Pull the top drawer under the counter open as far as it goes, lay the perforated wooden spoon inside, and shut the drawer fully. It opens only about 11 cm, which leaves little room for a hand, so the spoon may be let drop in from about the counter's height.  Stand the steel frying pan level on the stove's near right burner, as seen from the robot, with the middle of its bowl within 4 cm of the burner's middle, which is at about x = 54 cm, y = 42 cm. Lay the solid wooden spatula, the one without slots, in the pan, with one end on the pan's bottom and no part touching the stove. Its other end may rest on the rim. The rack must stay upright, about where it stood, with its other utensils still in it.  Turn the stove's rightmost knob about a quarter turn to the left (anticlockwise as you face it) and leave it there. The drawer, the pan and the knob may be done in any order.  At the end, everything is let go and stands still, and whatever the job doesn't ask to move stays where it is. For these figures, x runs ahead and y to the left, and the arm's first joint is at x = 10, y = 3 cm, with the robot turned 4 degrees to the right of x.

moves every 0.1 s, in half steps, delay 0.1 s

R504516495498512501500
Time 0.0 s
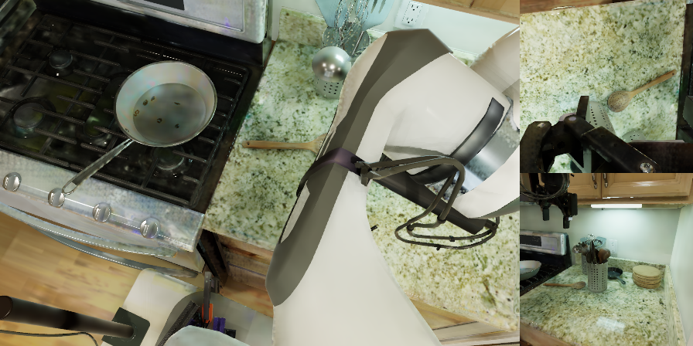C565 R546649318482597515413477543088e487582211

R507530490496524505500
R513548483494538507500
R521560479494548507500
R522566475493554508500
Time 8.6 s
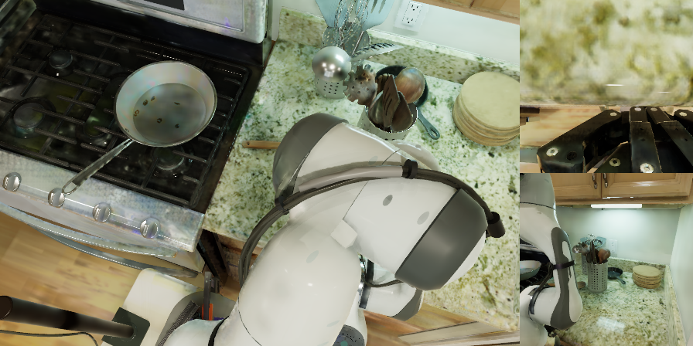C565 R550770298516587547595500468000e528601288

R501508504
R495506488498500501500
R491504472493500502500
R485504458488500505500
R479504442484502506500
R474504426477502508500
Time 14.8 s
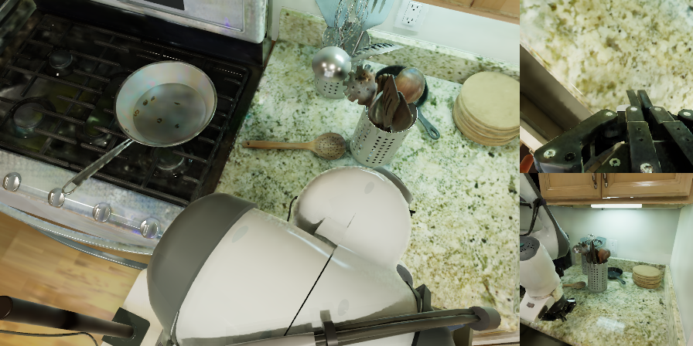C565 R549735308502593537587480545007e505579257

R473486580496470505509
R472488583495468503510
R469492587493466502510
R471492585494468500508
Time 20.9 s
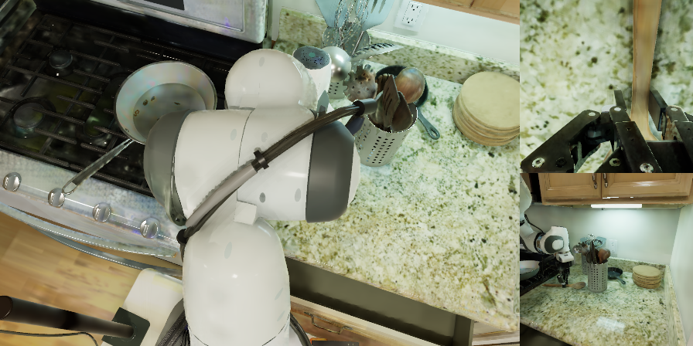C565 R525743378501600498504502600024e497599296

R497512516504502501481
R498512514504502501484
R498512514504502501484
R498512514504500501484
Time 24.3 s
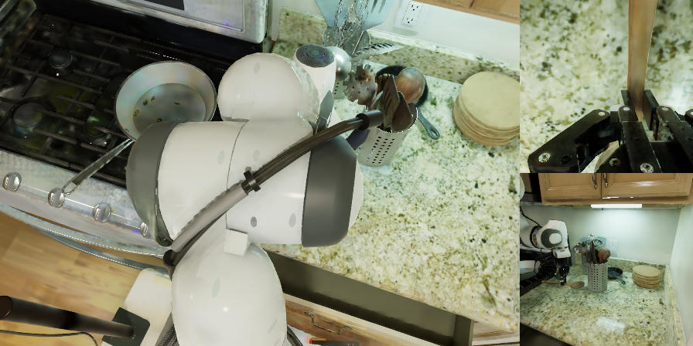C565 R526735368502600495521504598016e496592288

R501484419491522502490
R502486415491522504490
R506486402489524503490
R505486420491520504490
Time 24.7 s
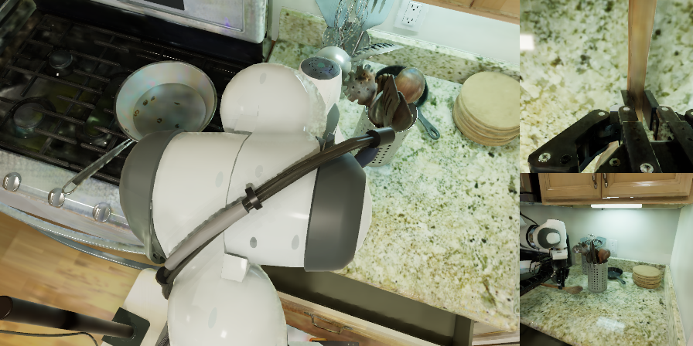C565 R528734356501599490533509594016e496588282

R505486418491518504490
R506486416490518505490
R508488407490520505490
R505488424492516506490
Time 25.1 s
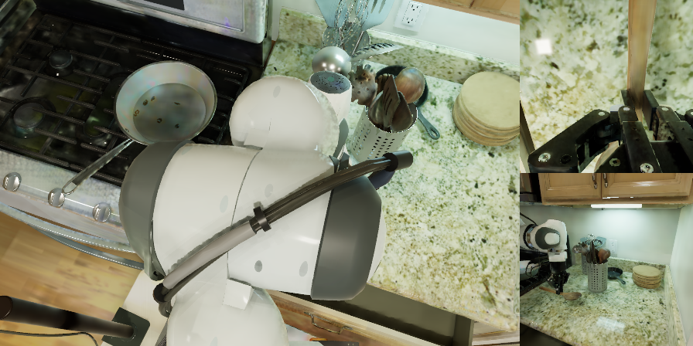C565 R530734344499599485542514590016e498585277

R508488423492514506490
R509488419491514508490
R514490408489514509490
R513488427491512508490
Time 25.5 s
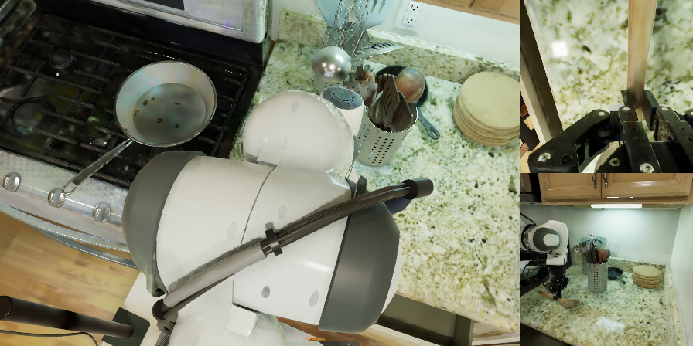C565 R531734332495598480548520585016e499583272

R517488426491510510490
R520490423491510510490
R525492414490510512490
R522492431493508510490
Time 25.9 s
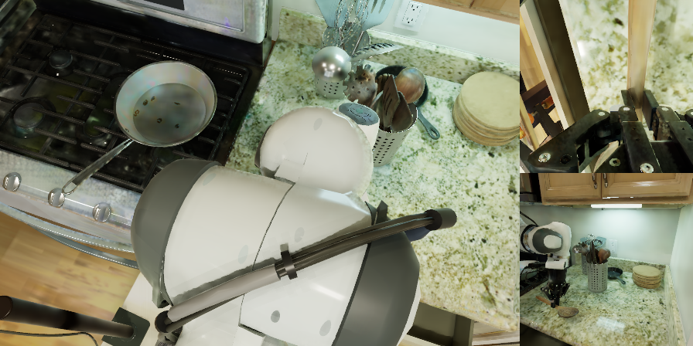C565 R534734320491596474552527581016e502582268

R523492430494504513490
R526492426493502517490
R531494415491502518490
R527492435494502515490
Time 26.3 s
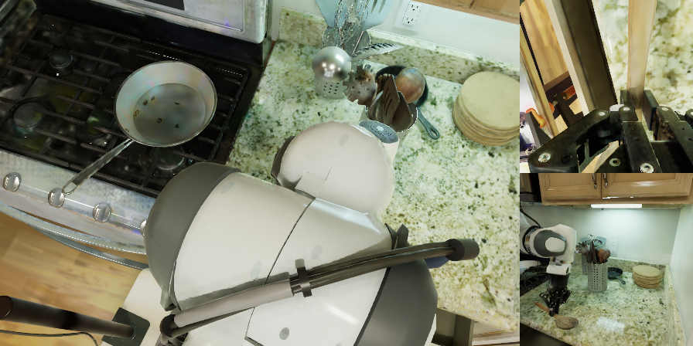C565 R538734308485594469554534577016e504581266

R532494434495500517490
R535494431494496519490
R539496422492496521490
R537498438495496517490
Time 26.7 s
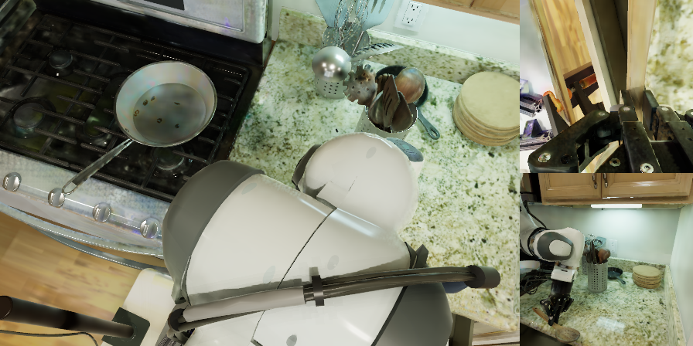C565 R542734298478591465552541575016e507581265

R543502438492494519490
R549504433492492521490
R559506426489490522490
R556504445492492519490
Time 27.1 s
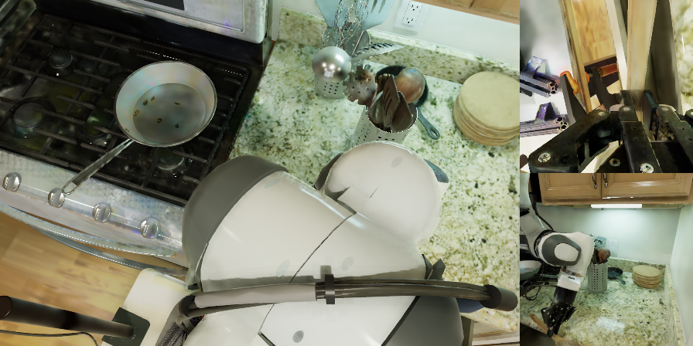C565 R546735287470587461547548574016e509582265

R565502448492490519490
R573500450492486521490
R583500445493484525490
R572500459494488521490
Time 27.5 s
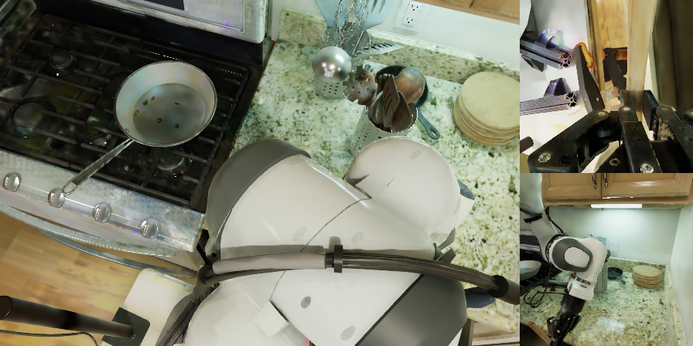C565 R553735277465583457540555574016e513584270

R582502468494484521490
R590502476496480522490
R603502482497476524490e558558565
R584504489496480520490e551550552
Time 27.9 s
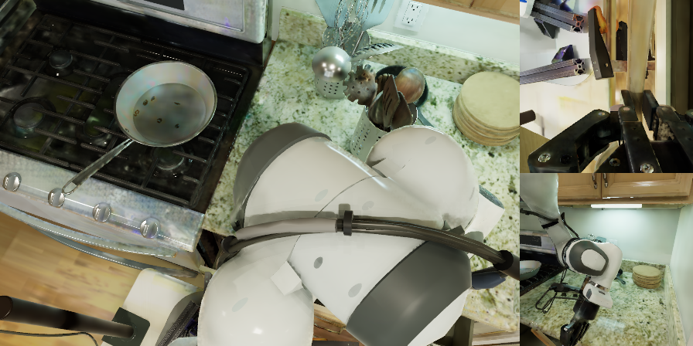C565 R563734271461579452529560575016e517589277

R579516500497480518490
R571524508500480515490
R566528515500480515490
R560528515500482513490
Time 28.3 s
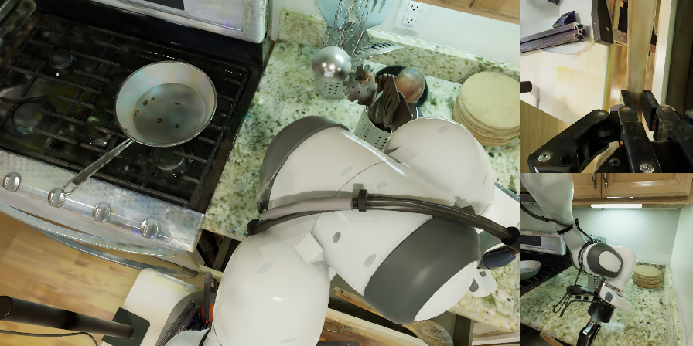C565 R573735270461576448519562576016e523594283

R546522513500488513490
R534524512501492511490
R524526511502494509490
R517528513502496507490
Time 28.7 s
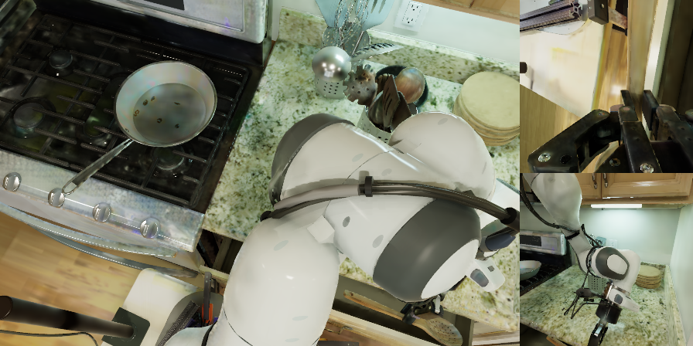C565 R579738270462575445513563577016e526599287

R515530513504496507490
R514530515504498507490
R516532515507498506490
R514530515507498506490
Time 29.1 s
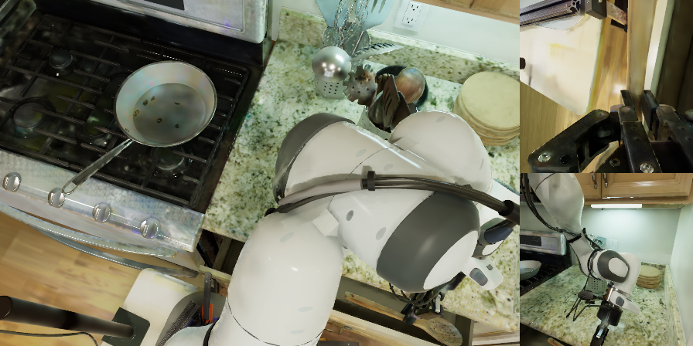C565 R579740270462573443511564576016e527601289

R514526517507500506490
R512522516507500504490
R511520518507500504518
R510522517509500505518
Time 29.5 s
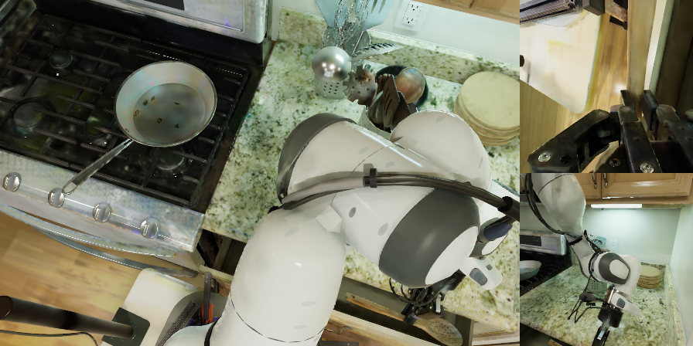C565 R580742270462573443510565576016e528602290

R510520517509500505518
R509518513507502504510
R507516510505502504500
R505514510
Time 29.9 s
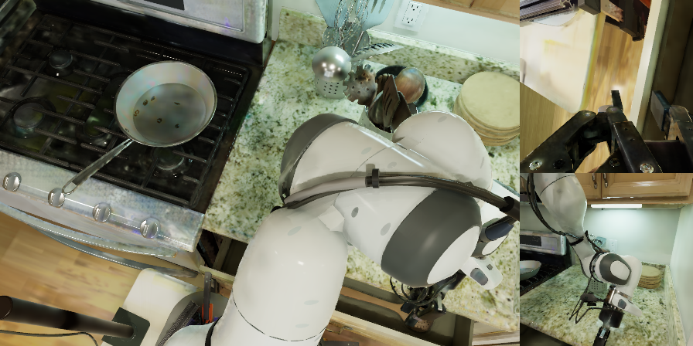C565 R580743271462573444510564577034e529603290

R505512510
R504510507
R503506503
hold
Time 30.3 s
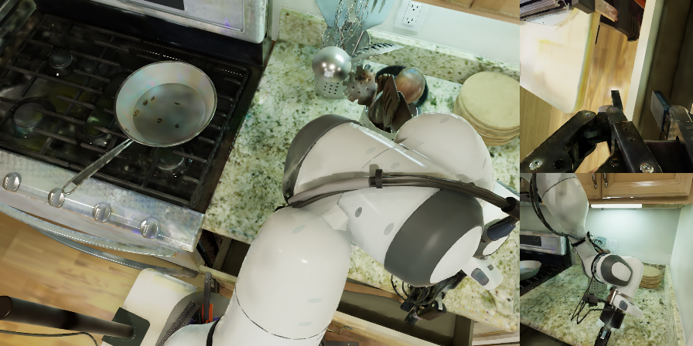C565 R581744272461574445509562578034e530604291

hold
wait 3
R499492498503508490500
R499484496505518483500
R498482493510528474500
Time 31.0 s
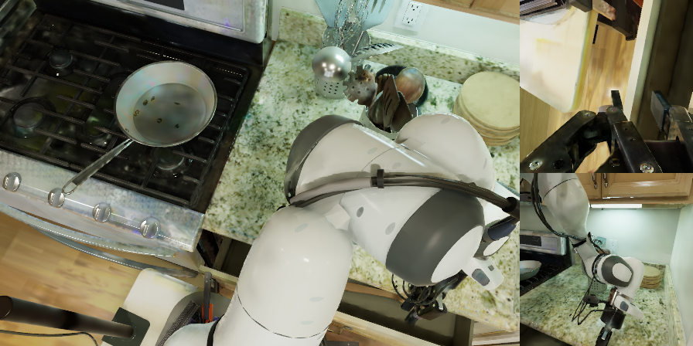C565 R582745273461575446511562578034e530604290

R493478488512536466500
R487478488516542465493
R481476488518544466493
R478478489522544469486
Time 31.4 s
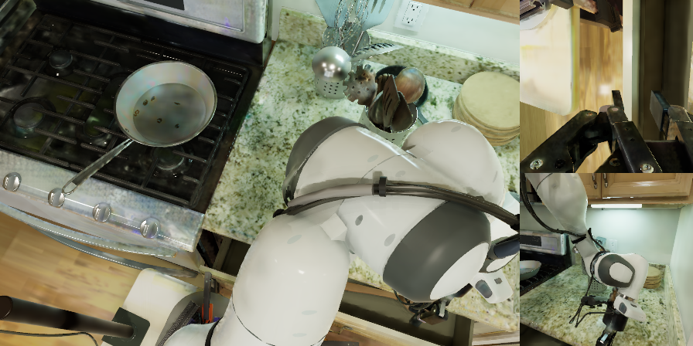C565 R585744271464583457532554578030e529600286

R478478491524544469492
R478476491527544472484
R479474492531542474491
R480474490534542477483
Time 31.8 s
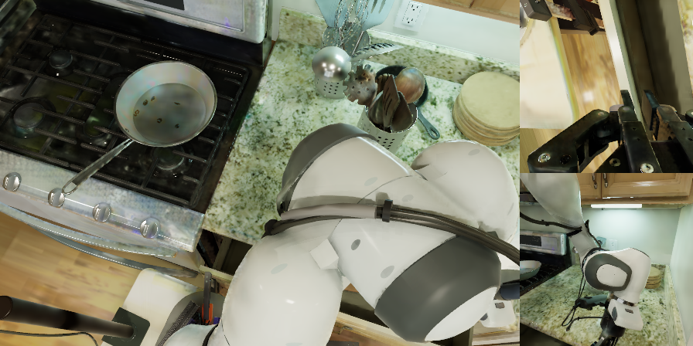C565 R586742270470592473554540574013e526593278

R480472490538542478491
R477478485533544478493
R474484482530546482500
R468496480522548483500
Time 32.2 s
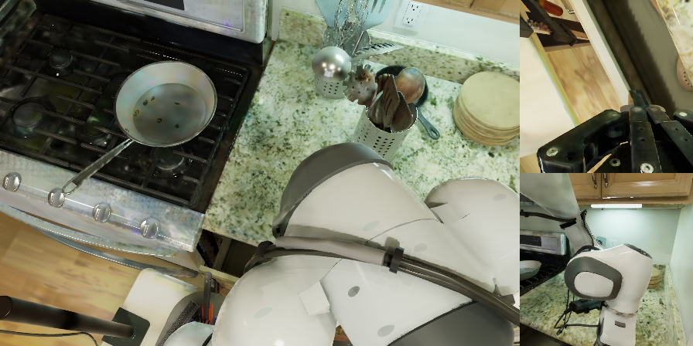C565 R586740268478597493573521565000e524587268

R467506478515550486500
R467514478508550488500
R467520478503554488500
R467524478501556490500
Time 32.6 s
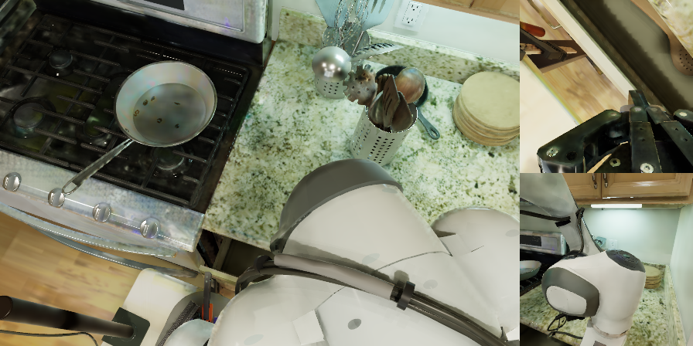C565 R585742264485599505588511546000e523585263

R467528478498556491500
R468532474496556493500
R471536471494556492500
R472542469492556493500
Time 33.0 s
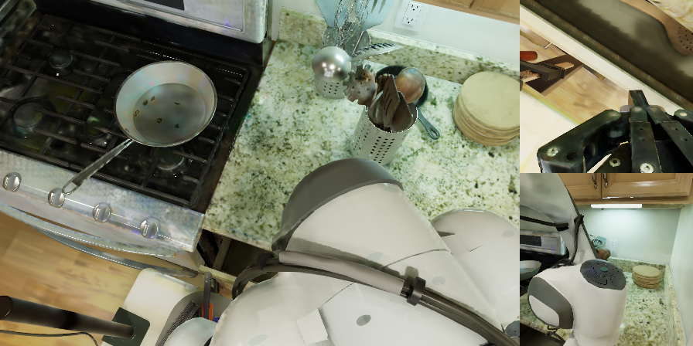C565 R582746262492599510598506520000e524586264

R472546467492556493500
R473554465491554495500
R475560464491554495500
R482572470493548494500
